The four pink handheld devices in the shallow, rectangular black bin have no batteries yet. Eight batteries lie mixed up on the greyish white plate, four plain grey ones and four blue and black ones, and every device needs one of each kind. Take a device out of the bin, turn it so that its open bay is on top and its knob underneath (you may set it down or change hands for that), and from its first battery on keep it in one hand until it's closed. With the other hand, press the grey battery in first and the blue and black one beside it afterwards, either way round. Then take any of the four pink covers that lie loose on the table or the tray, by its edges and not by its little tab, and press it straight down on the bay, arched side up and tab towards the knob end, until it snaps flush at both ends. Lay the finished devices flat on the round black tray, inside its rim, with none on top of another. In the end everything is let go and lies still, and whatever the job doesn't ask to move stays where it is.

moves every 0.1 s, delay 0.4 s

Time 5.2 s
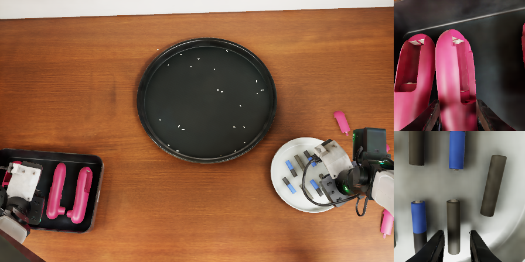C568 R572730308487598518586501552022 L392727304478581555594532489030

L503504497
L503504497
L503503498
L503504498
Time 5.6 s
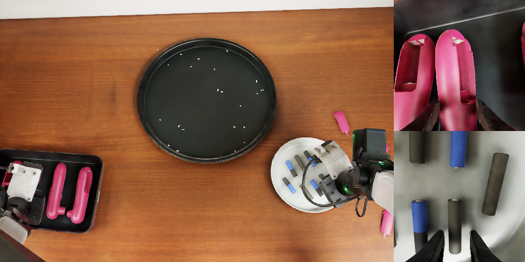C568 R572730308487598518586502552022 L392727304478581555594533489030

L501483499
L499463500500500500490
L496467502
L487473511505500506490
L484477515506500506490
L485477515507501506490
L484477515507500506490
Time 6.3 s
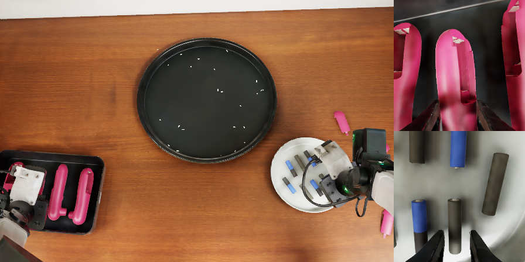C568 R572730308487598518586502552022 L397726299484586548596525487030

L485477515507501506490
L495456520508500502490
L506435525508500498490
L529434525507500492490
L547445523505500487490
L567464515501500480490
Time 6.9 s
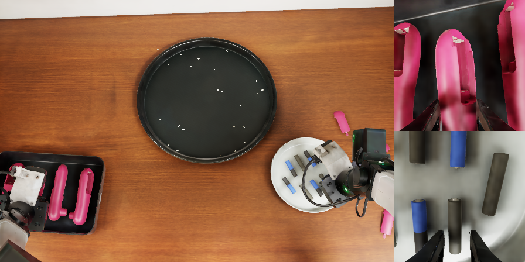C568 R572730308487598518586502552022 L397725298485587547596523487030

L576472513499500477490
L582480508497499474490
L587487503494498472490
L587489503493497472490
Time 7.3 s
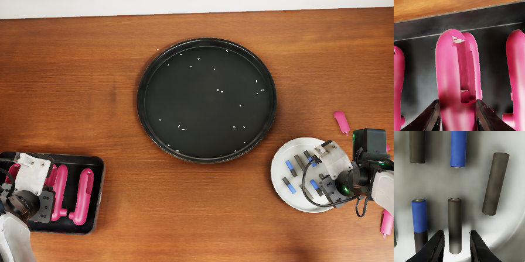C568 R572730308487598518586502552022 L415712300501591541598507483030

L589489503493497471490
L589494498489496470490
L590498495485496470490
L589499494484496471490
